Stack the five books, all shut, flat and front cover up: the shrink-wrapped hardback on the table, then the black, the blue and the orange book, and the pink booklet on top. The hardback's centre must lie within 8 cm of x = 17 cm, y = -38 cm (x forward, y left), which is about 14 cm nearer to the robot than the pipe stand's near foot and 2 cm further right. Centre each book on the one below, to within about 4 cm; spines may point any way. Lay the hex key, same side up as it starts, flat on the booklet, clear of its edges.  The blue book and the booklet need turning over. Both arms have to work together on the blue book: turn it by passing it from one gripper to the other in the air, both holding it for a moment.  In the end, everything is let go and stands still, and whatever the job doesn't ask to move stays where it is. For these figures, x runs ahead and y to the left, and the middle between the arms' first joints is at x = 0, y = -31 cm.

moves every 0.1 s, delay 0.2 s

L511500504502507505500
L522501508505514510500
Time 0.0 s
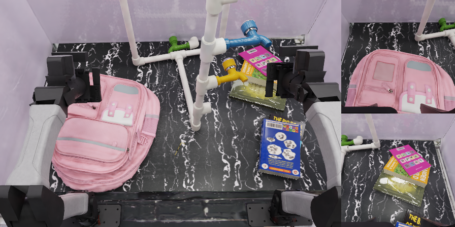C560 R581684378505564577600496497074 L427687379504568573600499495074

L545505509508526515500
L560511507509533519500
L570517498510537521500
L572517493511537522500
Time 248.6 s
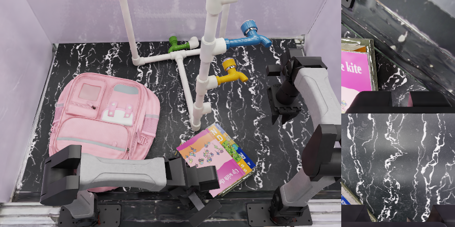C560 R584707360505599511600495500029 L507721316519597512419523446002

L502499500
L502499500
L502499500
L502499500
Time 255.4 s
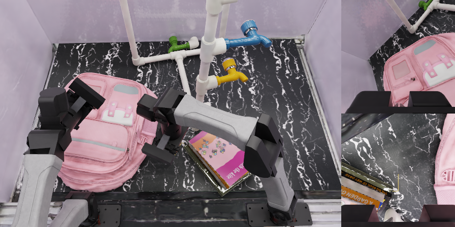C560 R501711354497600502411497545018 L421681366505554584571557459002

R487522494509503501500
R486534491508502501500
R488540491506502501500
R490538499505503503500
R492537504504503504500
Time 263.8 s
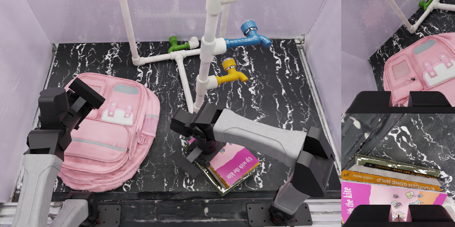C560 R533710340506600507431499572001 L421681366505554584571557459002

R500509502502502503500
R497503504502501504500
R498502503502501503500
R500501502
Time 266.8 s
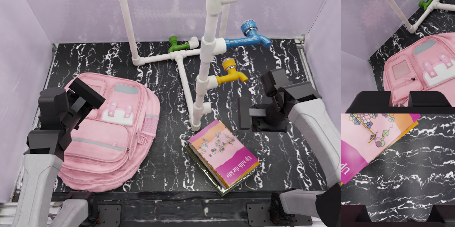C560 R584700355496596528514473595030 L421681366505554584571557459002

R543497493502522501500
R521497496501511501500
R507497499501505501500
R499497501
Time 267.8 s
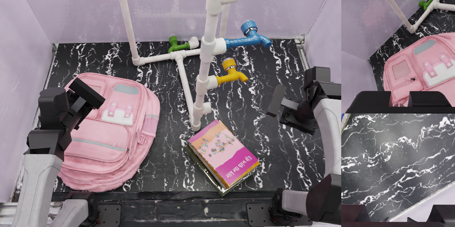C560 R601700352504596529542472586030 L421681366505554584571557459002

R500497501
R500497501
R500498501
hold
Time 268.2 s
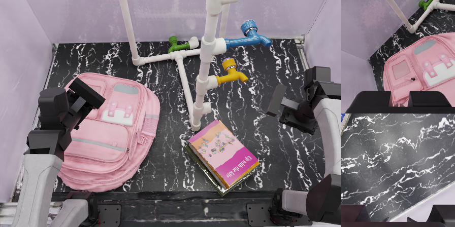C560 R601699352504595530542472586030 L421681366505554584571557459002

hold
hold
R500501499499500500540 L500500500500500500540
R500501499499500500540 L500500500500500500540
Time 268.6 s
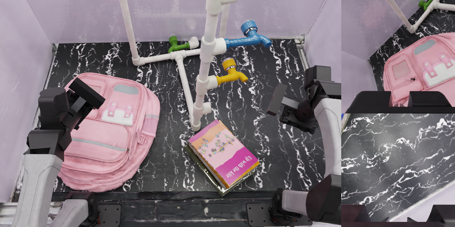C560 R601699352504595530542471586030 L421681366505554584571557459002

R500500499499500500531 L500500500500500500540
R500500500500500500510 L500500500500500500538
L500500500500500500524
L500500500500500500508
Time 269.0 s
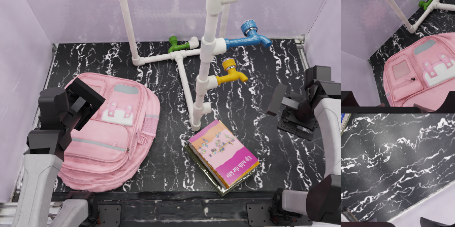C560 R601699352503595530542472586074 L421681366505554584571557459067

hold
hold
hold
hold
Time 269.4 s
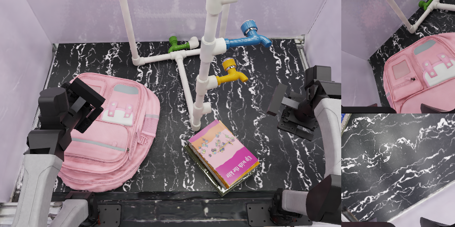C560 R601699352503595530542472586074 L421681366505554584571557459075

hold
hold
hold
hold
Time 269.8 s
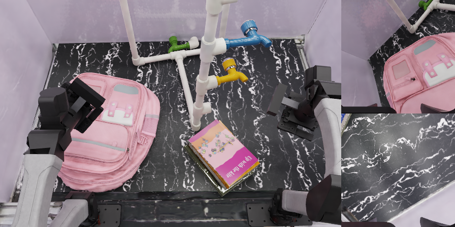C560 R601699352503595530542472586074 L421681366505554584571557459075

hold
hold
hold
hold
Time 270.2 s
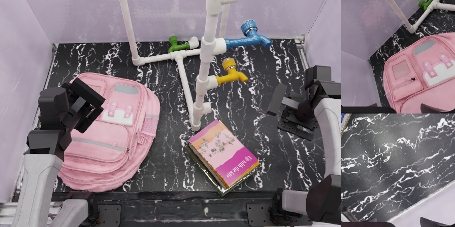C560 R601699352503595530542472586074 L421681366505554584571557459075

hold
hold
hold
hold
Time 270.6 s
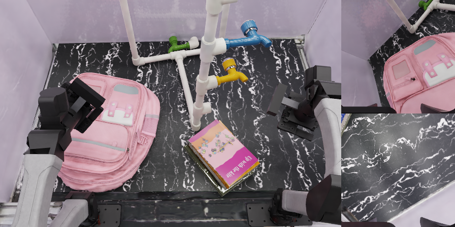C560 R601699352503595530542472586074 L421681366505554584571557459075

done
